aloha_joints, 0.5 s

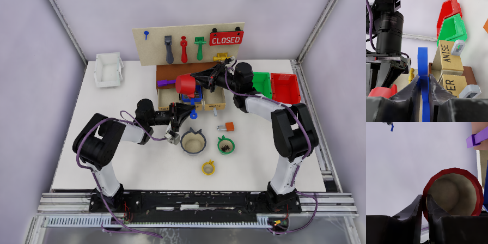R joints 18 108 68 37 -41 99, 432 -8 253, 48 87 -4, -20 7 -98, 8. L joints -26 103 38 64 61 81, 328 2 172, 5 -100 0, -17 -1 -98, 9. Camera -166 14 957, 49 3 -87, 1 -100 -3
[-0.446, 1.805, 0.669, 1.123, 1.073, 1.421, 0.11, 0.321, 1.887, 1.179, 0.652, -0.722, 1.728, 0.10]

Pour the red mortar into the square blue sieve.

[-0.446, 1.805, 0.669, 1.123, 1.073, 1.421, 0.00, 0.323, 1.880, 1.187, 0.632, -0.718, 1.716, 0.00]
